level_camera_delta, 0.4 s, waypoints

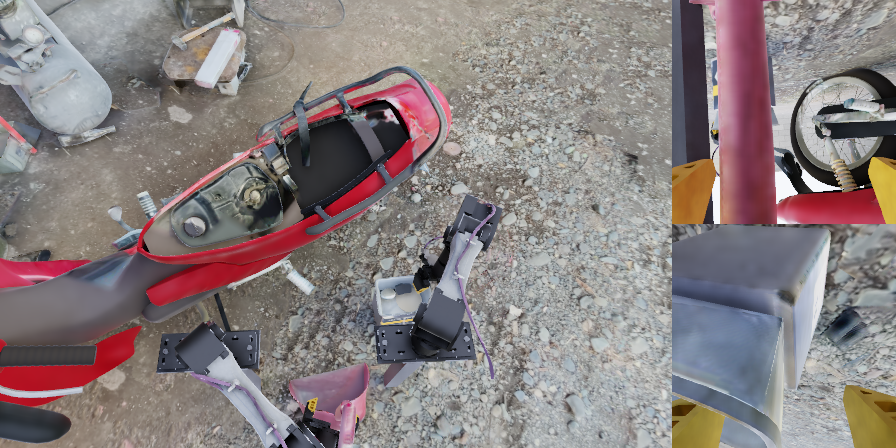R 322 1294 451, -27 89 -37, 94 33 12, 69. L 8 1250 91, 21 49 85, -96 -6 27, 92. Camera 1496, 1 88 47, 100 -1 0

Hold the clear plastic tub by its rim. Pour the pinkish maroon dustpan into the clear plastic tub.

R512444524497500501501 L488468449498498500501
